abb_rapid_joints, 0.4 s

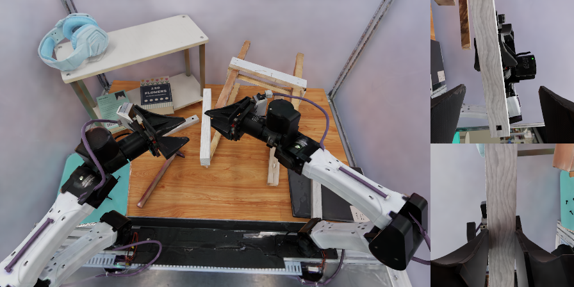R joints 42 69 58 5 -15 90, 253 24 354, 55 83 -10, -7 -8 -99, 30. L joints -26 35 40 0 22 -90, 192 102 370, 66 -75 7, -6 4 100, 80. Camera -173 15 846, 57 -1 -82, 3 -100 3
T_ROB_R: MoveAbsJ [41.9,69.2,58.2,5.2,-14.5,89.6], vmax, fine, tool0;
T_ROB_R: g_MoveTo 29.9;
T_ROB_L: MoveAbsJ [-26.2,35.2,40.3,-0.4,22.4,-90.1], vmax, fine, tool0;
T_ROB_L: g_MoveTo 80.1;

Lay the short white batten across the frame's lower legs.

T_ROB_R: MoveAbsJ [41.6,69.2,57.7,10.3,-14.0,89.9], vmax, fine, tool0;
T_ROB_R: g_MoveTo 0.0;
T_ROB_L: g_MoveTo 80.6;
